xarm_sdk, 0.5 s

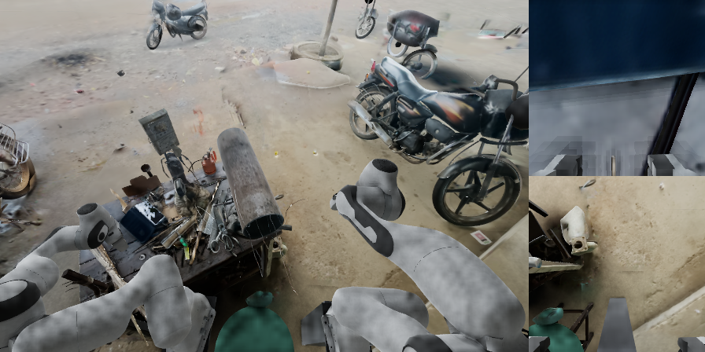R 331 -315 307, -1 1 -100, -1 -100 -1, 78. L 282 748 17, -7 1 -100, -64 -77 3, 41. Camera -109 10 1072, 62 3 -78, 5 -100 0
right.set_servo_cartesian([331.0, -314.9, 306.6, -179.3, 0.4, -0.8])
right.set_gripper_position(850)
left.set_servo_cartesian([282.2, 748.5, 16.8, 178.2, 3.5, -39.6])
left.set_gripper_position(443)

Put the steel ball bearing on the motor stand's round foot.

left.set_servo_cartesian([247.2, 680.0, 66.6, 178.7, 12.3, -22.8])
left.set_gripper_position(458)
